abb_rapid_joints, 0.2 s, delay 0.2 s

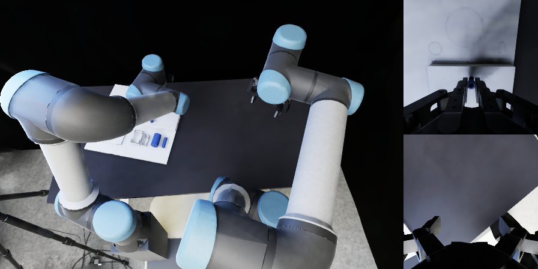R joints -205 -118 116 -88 -90 19, 323 -254 313, 0 0 -100, -69 -73 0, 85. L joints -207 -71 115 -133 -90 -13, 525 131 57, 0 0 -100, -25 -97 0, 12. Camera -166 -8 1007, 49 -3 -87, -6 -100 0
T_ROB_R: MoveAbsJ [-204.9,-117.6,115.8,-88.2,-90.3,18.5], vmax, fine, tool0;
T_ROB_R: g_MoveTo 84.8;
T_ROB_L: MoveAbsJ [-207.3,-71.5,114.6,-133.3,-89.9,-12.7], vmax, fine, tool0;
T_ROB_L: g_MoveTo 11.6;

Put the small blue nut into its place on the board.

T_ROB_R: g_MoveTo 85.0;
T_ROB_L: MoveAbsJ [-205.2,-76.8,115.1,-128.8,-90.0,-10.5], vmax, fine, tool0;
T_ROB_L: g_MoveTo 0.5;
